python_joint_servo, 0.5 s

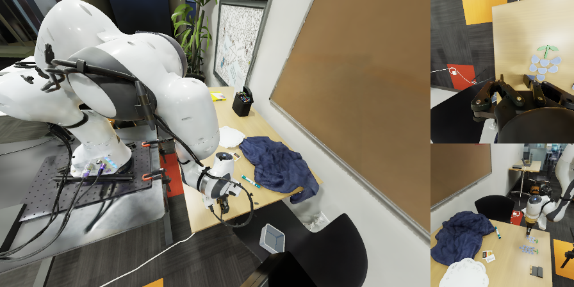R joints -43 57 3 -110 -77 165 38, 433 -335 20, -2 -27 -96, 8 96 -27, 59. Camera 250 -507 754, 33 61 -73, 92 -37 10
arm.servo_j([-0.746, 0.994, 0.047, -1.915, -1.348, 2.879, 0.657])
arm.gripper.move(0.059)

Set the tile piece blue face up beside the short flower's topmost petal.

arm.servo_j([-0.748, 0.994, 0.047, -1.918, -1.348, 2.879, 0.657])
arm.gripper.move(0.064)
